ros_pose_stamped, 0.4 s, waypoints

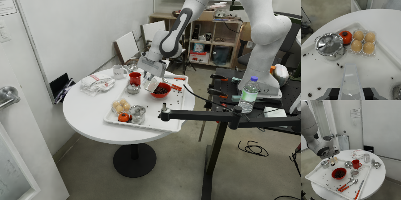R 592 95 199, 22 40 -89, 87 -49 0, 24. Camera 260 1083 770, 25 -78 -58, -95 -30 0
pose: {position: {x: 0.5925, y: 0.0946, z: 0.1994}, orientation: {x: -0.839, y: -0.492, z: -0.200, w: 0.119}}
gripper: {position: 0.0242}

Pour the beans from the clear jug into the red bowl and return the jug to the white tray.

pose: {position: {x: 0.5759, y: 0.0593, z: 0.1987}, orientation: {x: -0.754, y: -0.512, z: -0.340, w: 0.230}}
gripper: {position: 0.0000}
